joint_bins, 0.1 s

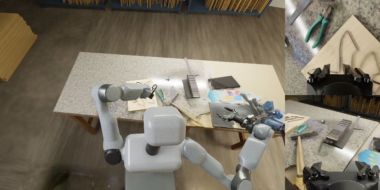R joints 56 -42 -65 94 37 -25 -80, 294 -579 152, 73 39 -56, 48 -88 2, 89. L joints 105 87 -66 -103 -55 19 22, 518 -18 88, 42 -16 -89, -68 60 -42, 35. Camera -148 43 1234, 50 -1 -87, -5 -100 -2

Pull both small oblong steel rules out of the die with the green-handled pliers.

128 128 128 128 128 128 128 255 152 128 107 155 166 110 162 98
